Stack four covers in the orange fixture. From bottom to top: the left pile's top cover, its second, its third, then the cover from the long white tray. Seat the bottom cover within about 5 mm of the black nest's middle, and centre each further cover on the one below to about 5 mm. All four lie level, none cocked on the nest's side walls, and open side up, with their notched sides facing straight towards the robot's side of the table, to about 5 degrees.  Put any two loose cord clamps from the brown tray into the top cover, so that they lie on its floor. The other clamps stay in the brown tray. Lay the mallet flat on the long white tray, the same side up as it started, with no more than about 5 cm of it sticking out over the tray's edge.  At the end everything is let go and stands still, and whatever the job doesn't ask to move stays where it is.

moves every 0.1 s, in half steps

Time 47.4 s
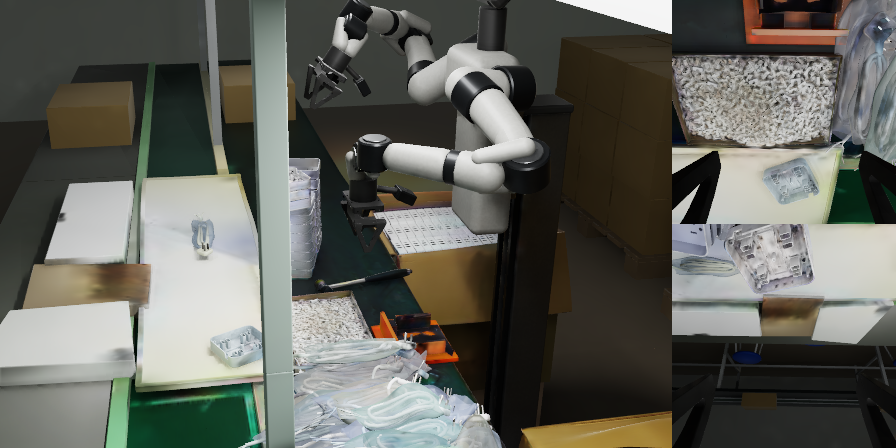C522 R485626733445583492518502402089e554602810 L514680647500600499519499402089e584621601

R499506504492500499500
R496512509484500497500
R496514509482500497500
R496514511482500497500
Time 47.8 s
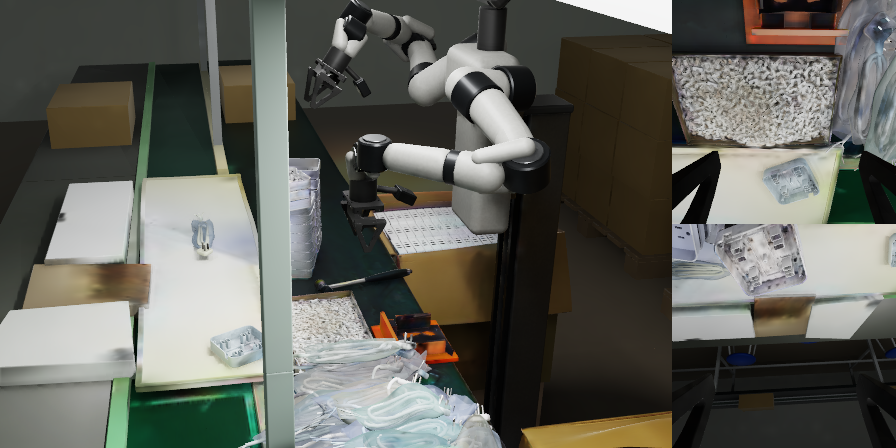C522 R485627734446583484518493402089e557606811 L514680647500600499519499402089e584621601

R496514511483500495500
R496516513483502495500
R496512509488502498500
R497508506494500499500
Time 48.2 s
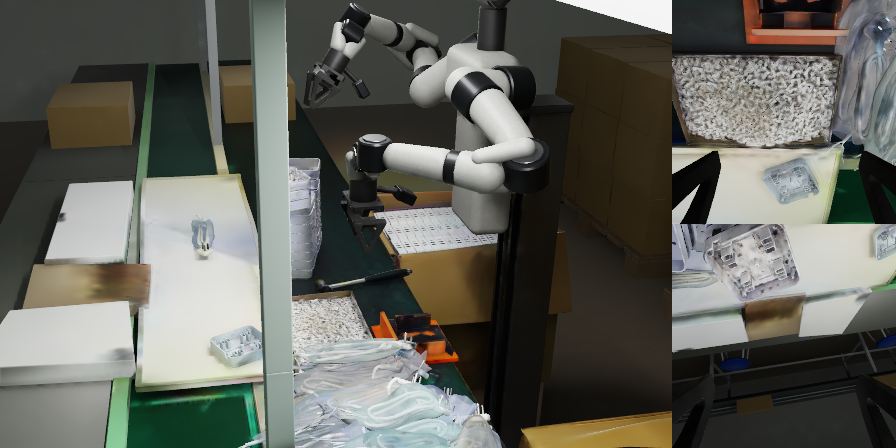C522 R484628735447582477518484403089e560611812 L514680647500600499519499402089e584621601

R498506502
R498506500
R498504502
R498504502
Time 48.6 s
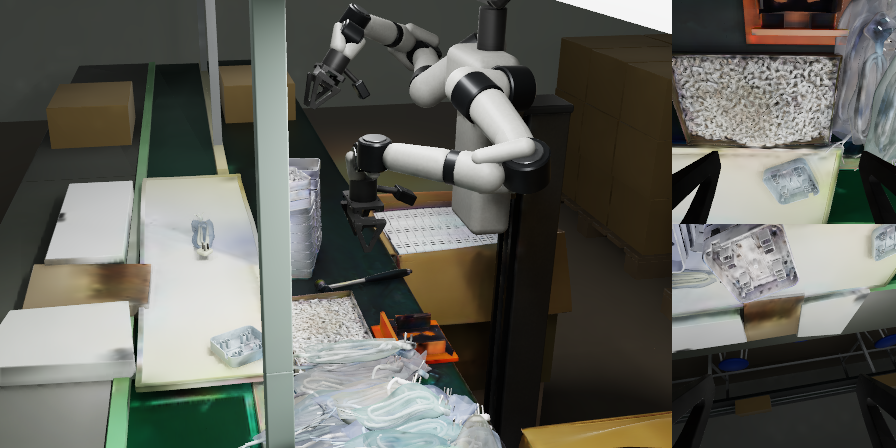C522 R484629735448582476518483403089e560611812 L514680647500600499519499402089e584621601

R498502502
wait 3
R498500500e498498500
R494500501498504498500e496498499
R489500502495506495500e496498501
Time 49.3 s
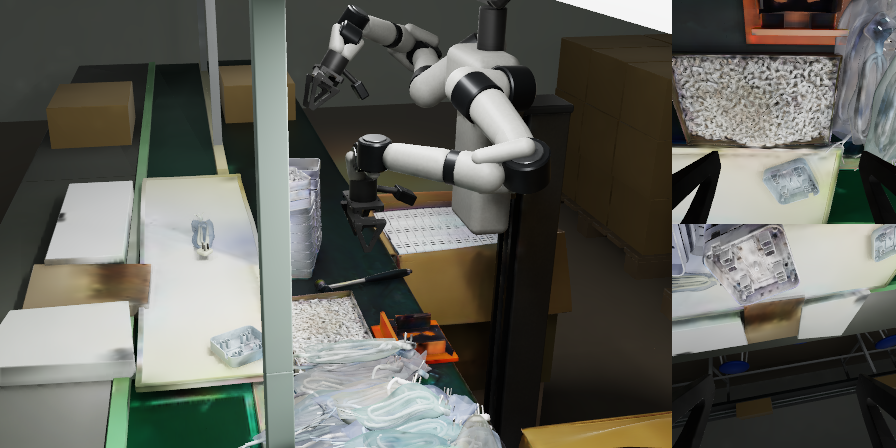C522 R484630736449583476517482403089e560611812 L514680647500600499519499402089e584621601

R485496505493508495500e494498501
R478490508491512494500e492496501
R474490508487514492500e490494500
R470490509486516489500e488494500
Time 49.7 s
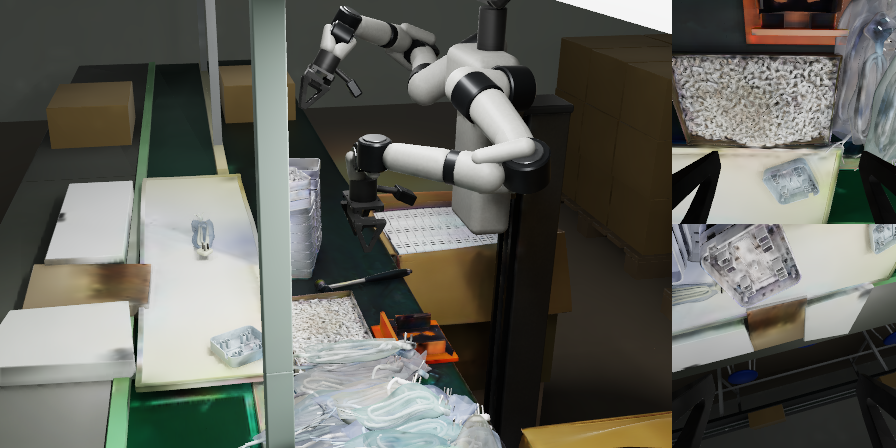C522 R479630737452584474508475404089e558610812 L514680647500600499519499402089e584621601

R470492509484516487500e486494501
R468490510484518487500e486494501
R464486510482520487500e486492500
R464488510482520487500e484490499
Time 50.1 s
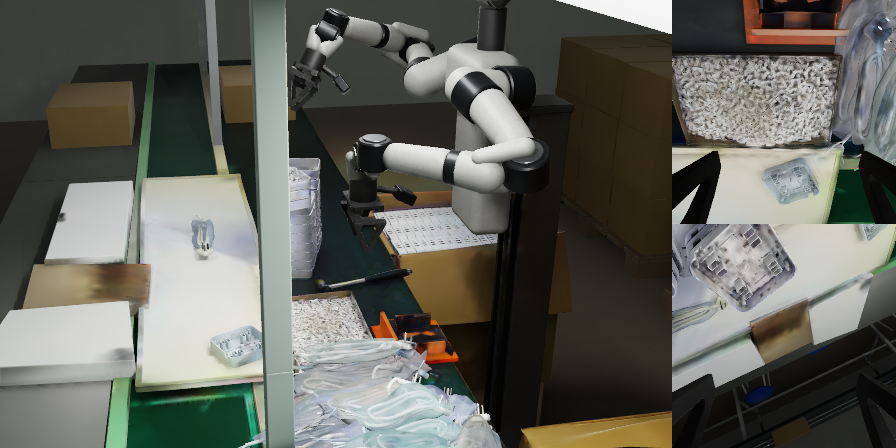C522 R473630739459586469493463407089e555609812 L514680647500600499519499402089e584621601

R466492510483522483500e484490499
R468496510481522480500e484490499
R468496508481522480500e482488497
R468500508483524479500e482488497
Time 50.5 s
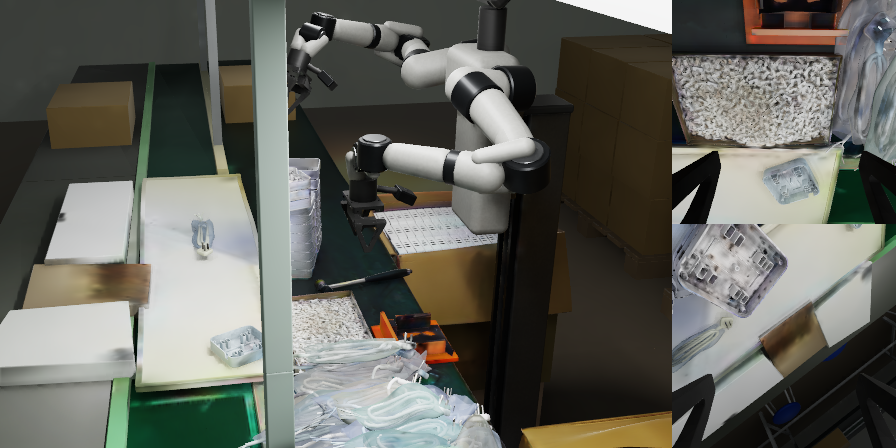C522 R467632741467587463473453416089e552607812 L514680647500600499519499402089e584621601

R475506504484522477500e482486497
R477504502486522477500e483484495
R482508499486522475500e483482495
R488516498487520473500e483482493
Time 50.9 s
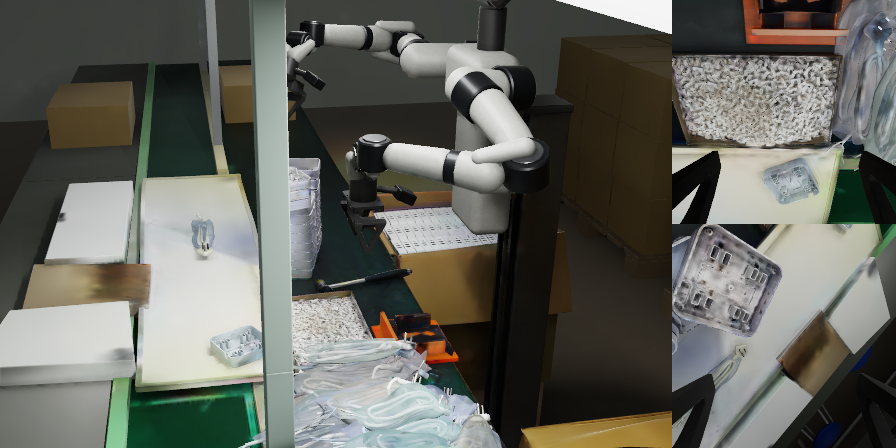C522 R463637741478588457452452427089e548604811 L514680647500600499519499402089e584621601

R492516497488518474500e485482493
R499520494493518472500e485482491
R506522491495516473500e485480491
R510522490495516473500e487480492
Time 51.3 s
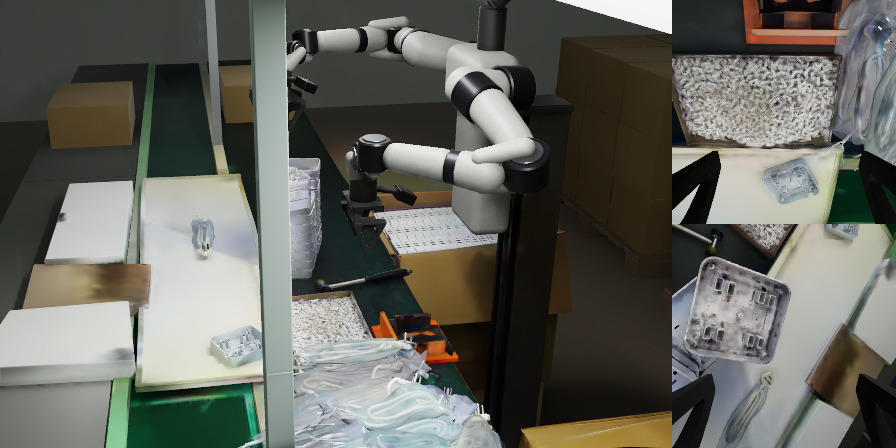C522 R464644740491588454434460437089e546601810 L514680647500600499519499402089e584621601

R514524490497516473500e489480492
R520526491501514474500e490480490
R524526492503512474500e492480490
R525526494503510474500e492480490
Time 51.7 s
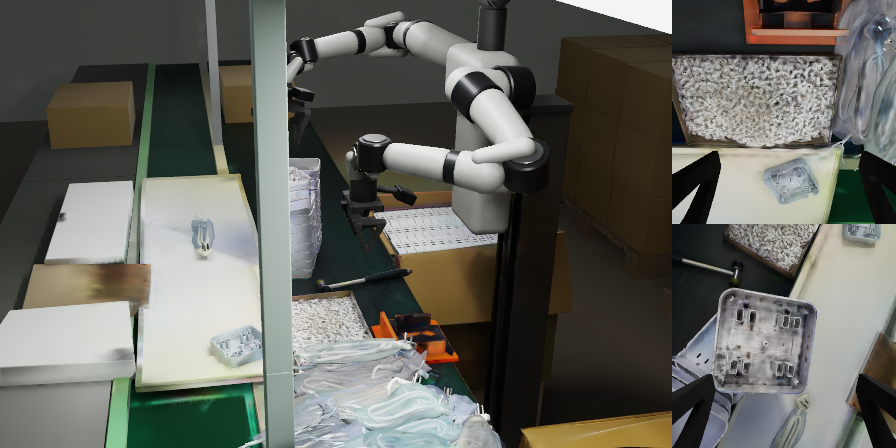C522 R468653738504589454421474444089e544598808 L514680647500600499519499402089e584621601

R527526495502510476500e494482491
R529524495504510478500e496482491
R529520497505508481500e497482491
R527518499505506483500e497484491
